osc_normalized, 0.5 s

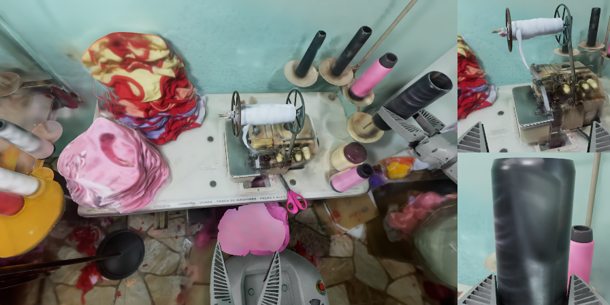R 671 -256 316, 93 24 -26, 25 -97 1, 75. L 353 194 296, 90 -22 -38, -23 -97 0, 109. Camera 382 268 771, 37 -11 -92, -9 -99 8

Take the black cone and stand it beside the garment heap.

[-0.211, 0.215, -0.035, 0.003, 0.005, 0.127, 0.42, 0.106, -0.323, 0.147, -0.018, -0.007, -0.285, -0.83]
